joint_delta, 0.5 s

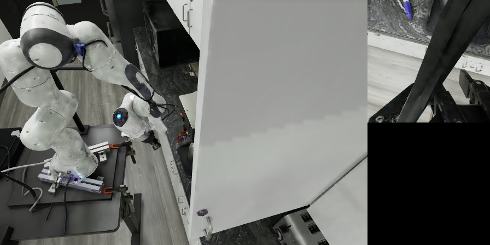R joints -14 7 31 -157 126 171 45, 358 87 259, 32 28 -90, 45 -89 -12, 30. Camera 438 -577 1162, 5 66 -75, 100 -8 0

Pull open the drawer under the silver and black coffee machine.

R542724366630735441381500
